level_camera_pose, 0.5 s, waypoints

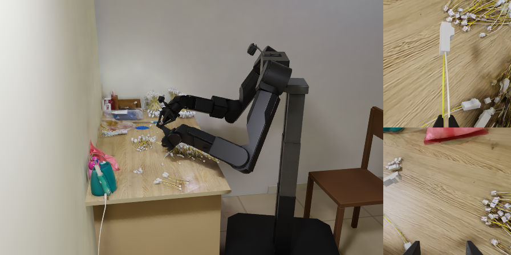R -157 653 1853, -58 55 -61, -60 23 77, 33. L -133 702 1682, -53 59 61, 54 -32 78, 3. Camera 798, 0 34 94, 100 0 0
R461663713442555439440523577033 L467676671447559561554468578003

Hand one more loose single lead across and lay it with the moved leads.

R472674701465576446417502555034 L484684641451579537555495584000
